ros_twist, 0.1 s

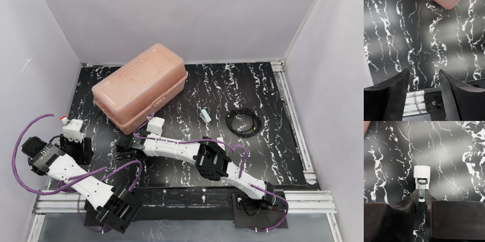R 227 131 56, 66 -21 -72, -28 -96 2, 11. L 150 384 169, 69 -11 -71, -17 -99 -1, 50. Camera -167 12 953, 50 1 -87, 0 -100 0

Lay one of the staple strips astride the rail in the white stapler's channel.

right_twist: {linear: {x: -0.019, y: 0.005, z: -0.033}, angular: {x: -0.01, y: -0.02, z: -0.07}}
right_gripper: {position: 0.000}
left_twist: {linear: {x: 0.000, y: 0.000, z: 0.000}, angular: {x: 0.00, y: 0.00, z: 0.00}}
left_gripper: {position: 0.050}
